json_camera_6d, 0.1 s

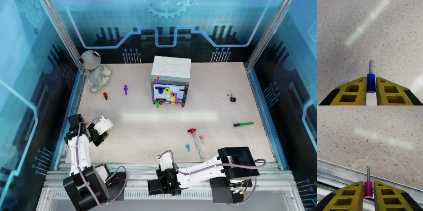R 31 291 911, -14 -18 97, 95 -29 9, 9. L -279 141 962, 31 2 95, 68 69 -23, 9. Camera 984, -1 -51 -86
{"right": {"position": [0.031, 0.291, 0.911], "rotation": [-0.264, -0.941, -0.210, 0.954, -0.287, 0.088], "gripper": 0.009}, "left": {"position": [-0.279, 0.141, 0.962], "rotation": [0.664, -0.719, -0.204, 0.681, 0.694, -0.232], "gripper": 0.009}}

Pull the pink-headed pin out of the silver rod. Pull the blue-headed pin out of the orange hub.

{"right": {"position": [0.013, 0.264, 0.930], "rotation": [-0.226, -0.904, -0.362, 0.957, -0.275, 0.091], "gripper": 0.000}, "left": {"position": [-0.263, 0.126, 0.976], "rotation": [0.591, -0.735, -0.331, 0.700, 0.672, -0.242], "gripper": 0.000}}
